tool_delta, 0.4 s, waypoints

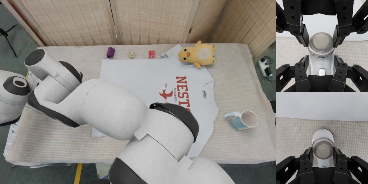R -338 729 301, 0 100 0, 1 0 -100, 43. L -368 772 299, 66 75 1, 2 0 -100, 53. Camera 842, -3 92 40, 100 3 0

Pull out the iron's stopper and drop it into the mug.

R501501499500500499460 L500500500500500500460
